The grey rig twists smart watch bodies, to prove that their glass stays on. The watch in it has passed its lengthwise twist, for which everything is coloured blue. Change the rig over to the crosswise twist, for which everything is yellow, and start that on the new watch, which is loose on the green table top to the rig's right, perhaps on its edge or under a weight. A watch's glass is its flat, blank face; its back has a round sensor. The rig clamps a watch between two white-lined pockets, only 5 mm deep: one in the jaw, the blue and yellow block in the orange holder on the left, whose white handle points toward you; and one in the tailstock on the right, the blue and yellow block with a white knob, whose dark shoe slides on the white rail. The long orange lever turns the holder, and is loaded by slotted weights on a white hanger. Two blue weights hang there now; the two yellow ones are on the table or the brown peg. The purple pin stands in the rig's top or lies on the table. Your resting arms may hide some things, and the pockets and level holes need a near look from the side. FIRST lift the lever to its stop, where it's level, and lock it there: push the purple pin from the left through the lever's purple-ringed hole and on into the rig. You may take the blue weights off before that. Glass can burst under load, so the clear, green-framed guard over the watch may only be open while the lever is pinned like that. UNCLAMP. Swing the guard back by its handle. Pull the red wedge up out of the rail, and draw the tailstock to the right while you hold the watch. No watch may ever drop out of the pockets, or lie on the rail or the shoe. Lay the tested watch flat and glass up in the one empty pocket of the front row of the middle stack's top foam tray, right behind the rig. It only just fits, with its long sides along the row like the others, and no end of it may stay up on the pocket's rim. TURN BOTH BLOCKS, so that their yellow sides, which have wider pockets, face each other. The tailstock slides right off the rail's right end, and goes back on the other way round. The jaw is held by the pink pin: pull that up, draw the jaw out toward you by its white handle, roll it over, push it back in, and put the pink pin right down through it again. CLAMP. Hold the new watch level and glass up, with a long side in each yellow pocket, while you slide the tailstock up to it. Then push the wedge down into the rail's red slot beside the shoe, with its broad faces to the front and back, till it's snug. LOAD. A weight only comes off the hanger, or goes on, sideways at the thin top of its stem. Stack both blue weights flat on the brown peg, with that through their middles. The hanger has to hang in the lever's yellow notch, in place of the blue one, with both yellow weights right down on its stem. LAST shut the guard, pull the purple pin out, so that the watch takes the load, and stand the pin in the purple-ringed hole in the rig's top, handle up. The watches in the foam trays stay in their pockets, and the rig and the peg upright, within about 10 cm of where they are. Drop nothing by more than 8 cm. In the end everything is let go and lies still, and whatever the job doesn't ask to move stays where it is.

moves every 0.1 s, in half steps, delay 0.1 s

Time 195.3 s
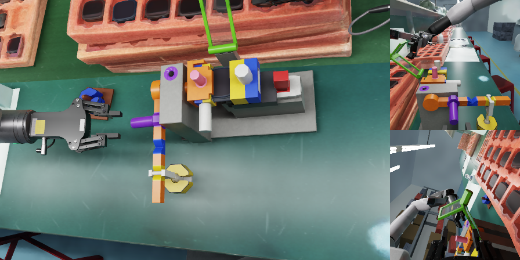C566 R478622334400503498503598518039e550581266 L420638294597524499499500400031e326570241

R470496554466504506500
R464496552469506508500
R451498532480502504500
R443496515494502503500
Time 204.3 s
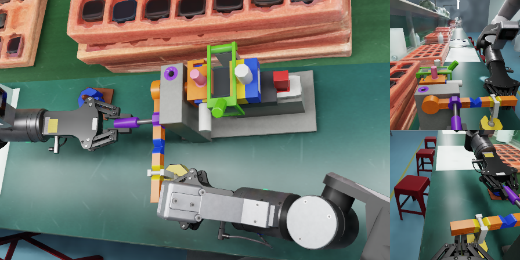C566 R435646265408535517518501598001e563599215 L420641294597525498498500400017e327572242

L459446543511506527490
L478428555517512540490
R502506500 L520420552524518556490
R502510500 L553432544528522567490
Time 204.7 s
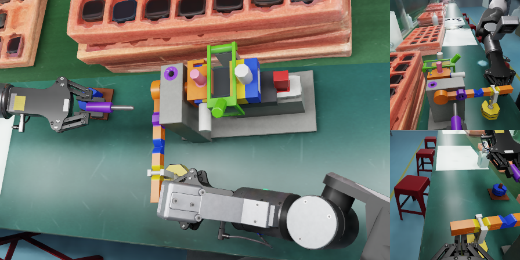C566 R435646265408534517518501598001e563599215 L415633303583555494489505401017e326566243

R502514498 L570436532527524561490
R500516496 L567446525524522554490
R504522496 L562458517522522554490e552528607
R505528493 L562464515522522556490e571510625
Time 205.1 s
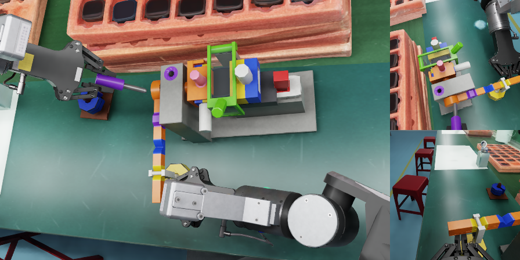C566 R436648267408534518519499598001e563598215 L426624308543590496468511406017e334566260

R531526488 L559468509519520544490
R553520486 L547474507516518538490
R592514496498496496500 L547478509520520554490
R619504505 L548474517526524570490
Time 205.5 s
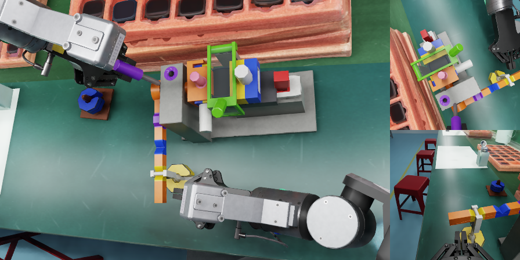C566 R448648266406531516517500599001e567591214 L437621309508600503452507412017e355552280

R629494522500492500518 L541472522526522566490
R624482530498486504518e524442497 L531476523522516552490e664358528
R624478548502486504512 L516496516514510531490
R622476546503486506500 L505512511508504513490
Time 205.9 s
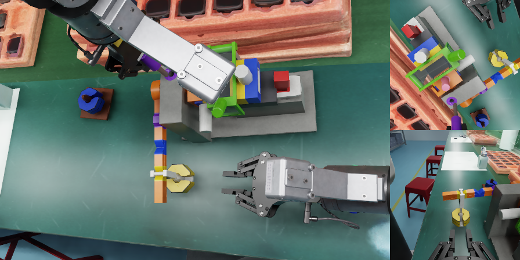C566 R468642270404526506507501600018e572581214 L443618312480597515442501418017e377530290

R612476544502488504500 L500514504
R601478543502490504500 L500506500e517474492
R572486532500492502500 Le517464488
R547494525500496500500 L497494506
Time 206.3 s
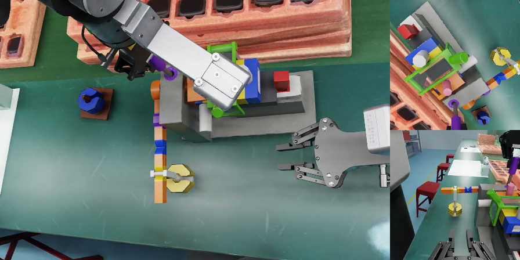C566 R487636277402521498498500600018e573578216 L443620312479597515442500418017e382527290

R523500511 L498496502
R511506505
R504506500
R504506500
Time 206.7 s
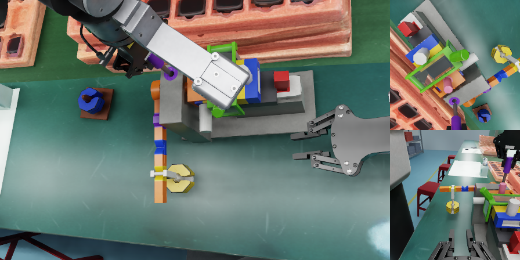C566 R489635279402520497497500600018e573579217 L443620312478596515442500418017e383525289

R504506500
R506506499
R504504500
R502502498
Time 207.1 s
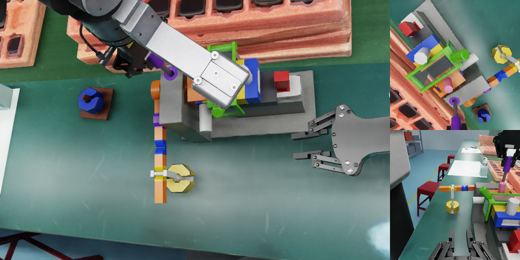C566 R490636279402520497497500600018e573579217 L443620312478596516442500418017e383525289

hold
hold
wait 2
L500514502
L500526502500500498490
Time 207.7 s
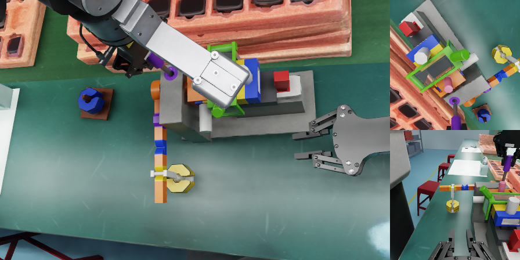C566 R490636279402521497497500600018e573579217 L443621312479596516442501418017e383525289

L498538500
L498544498e517502504
L500540500e522496501
L498530502
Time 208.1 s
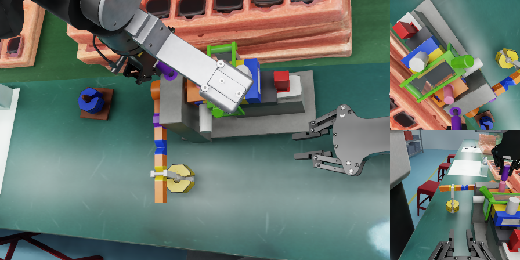C566 R490636279402521497497500600018e573579217 L443629312479597516442501418017e385527290

L500516502
L500508500
hold
hold
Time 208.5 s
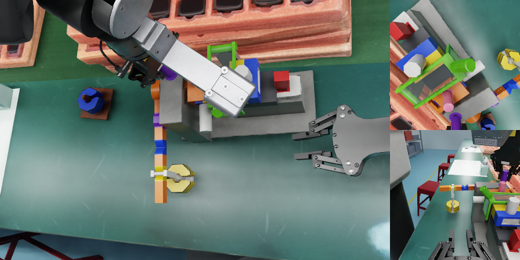C566 R490636279402521497497500600018e573579217 L443631312479597515442501418017e386528291

hold
L500500500500500500514
L500500500500500500506
hold
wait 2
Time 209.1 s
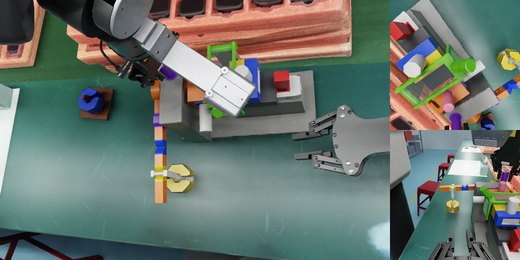C566 R490636279402521497497500600018e573579217 L443631312479597516442501418023e386528291

hold
hold
L506478497500500500511
L509454493500500500511
L505436493501500490507
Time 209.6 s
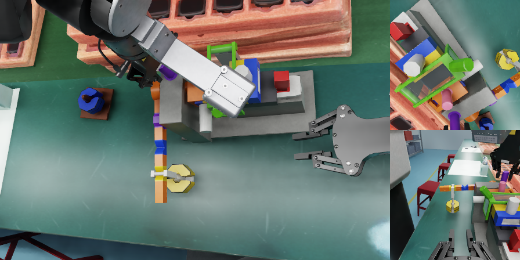C566 R490636279402521497497501600018e573579217 L443627312479597515443500418032e384525289

L495432493500502482500e444456464
L485448494500500480500e436466465
L480464500502500484500
L486484498501500490500
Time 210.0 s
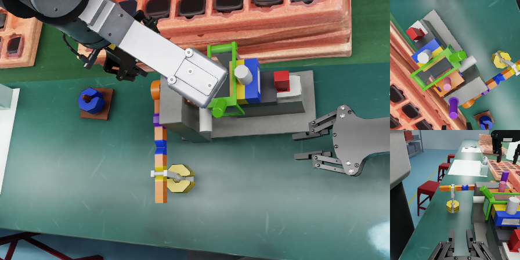C566 R490636279402521497497501600019e573579217 L441616310491598515443507418033e376520284

L496494498
hold
hold
hold
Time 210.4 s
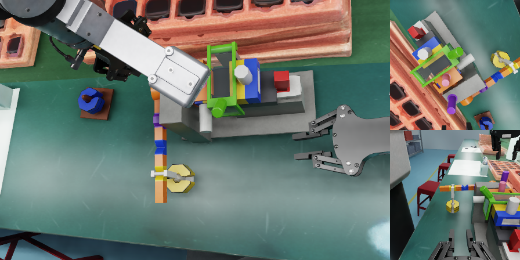C566 R490636279402521497497501600019e573579217 L441616310493599515443508418033e372520283

hold
hold
hold
hold
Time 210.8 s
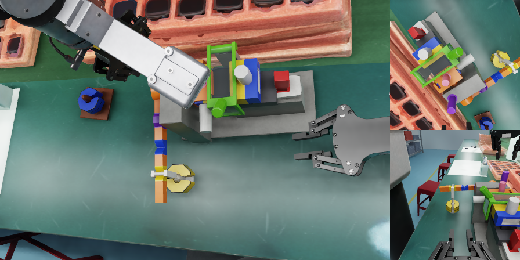C566 R490636279402521497497501600019e573579217 L441616310493599515443509418033e372520283

hold
hold
hold
hold
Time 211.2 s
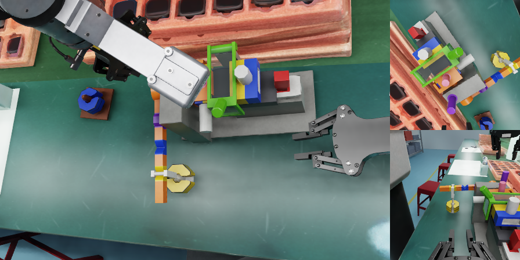C566 R490636279402521497497501600019e573579217 L441616310493599515443509418033e372520283

hold
hold
hold
hold
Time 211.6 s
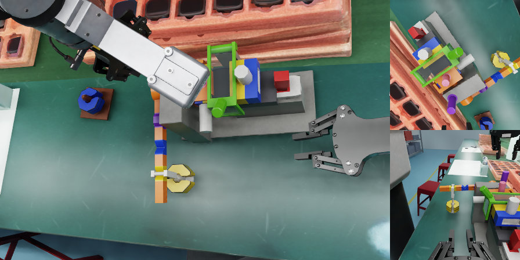C566 R490636279402521497497501600019e573579217 L441616310493599515443509418033e372520283

done
